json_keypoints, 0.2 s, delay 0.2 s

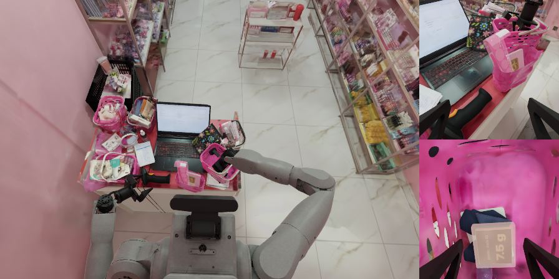R 514 -80 80, 7 23 -97, 75 -65 -10, 72. L 347 307 240, 61 -67 -43, -74 -68 0, 89. Camera 30 -6 1318, 48 -1 -88, 3 -100 2
{"right": {"points": [505.2, -107.5, 196.8, 479.0, -49.7, 85.1, 548.3, -109.4, 75.8]}, "left": {"points": [273.5, 386.5, 290.6, 306.8, 269.6, 239.5, 387.3, 343.7, 239.5]}}

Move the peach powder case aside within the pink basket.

{"right": {"points": [509.7, -108.9, 180.5, 475.3, -53.0, 70.0, 547.4, -109.1, 57.6]}, "left": {"points": [273.5, 386.7, 290.4, 306.9, 269.7, 239.7, 387.3, 343.8, 239.6]}}
